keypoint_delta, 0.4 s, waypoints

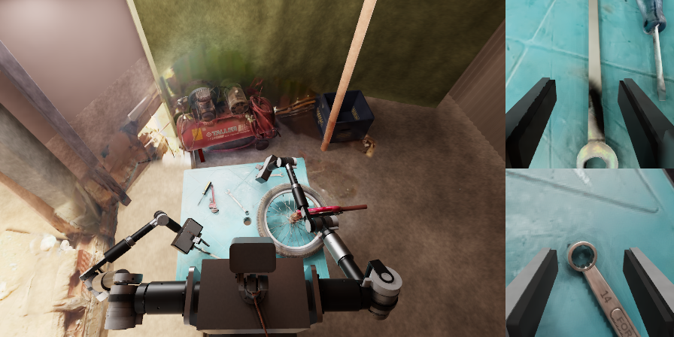R 41 1389 871, -35 88 33, 44 -16 88, 34. L -237 1388 419, 65 69 -31, -42 0 -91, 33. Camera 1438, 0 84 55, 100 0 0

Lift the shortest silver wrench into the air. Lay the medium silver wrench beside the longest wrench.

R497510500502500502497502495 L500500500500500500500500500
